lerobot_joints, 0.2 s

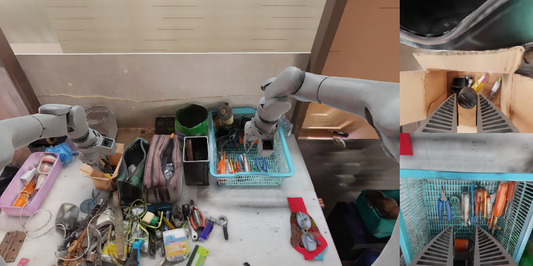R joints 31 -33 -133 -74 -25 42 36, 662 -217 169, 34 0 -94, 0 100 0, 34. L joints -19 41 140 -59 -32 -2 -49, 660 370 69, 22 -2 -98, -97 14 -22, 32. Camera -16 -8 883, 73 -1 -68, -1 -100 0
{"right_j1.pos": 30.8, "right_j2.pos": -33.0, "right_j3.pos": -133.4, "right_j4.pos": -74.2, "right_j5.pos": -24.6, "right_j6.pos": 41.8, "right_j7.pos": 35.8, "right_grip.pos": 29, "left_j1.pos": -18.5, "left_j2.pos": 40.6, "left_j3.pos": 140.1, "left_j4.pos": -59.2, "left_j5.pos": -31.9, "left_j6.pos": -1.6, "left_j7.pos": -48.7, "left_grip.pos": 27}

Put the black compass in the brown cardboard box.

{"right_j1.pos": 30.8, "right_j2.pos": -33.0, "right_j3.pos": -133.4, "right_j4.pos": -74.2, "right_j5.pos": -24.6, "right_j6.pos": 41.8, "right_j7.pos": 35.8, "right_grip.pos": 30, "left_j1.pos": -16.4, "left_j2.pos": 40.0, "left_j3.pos": 139.7, "left_j4.pos": -57.5, "left_j5.pos": -32.1, "left_j6.pos": -2.4, "left_j7.pos": -47.8, "left_grip.pos": 15}
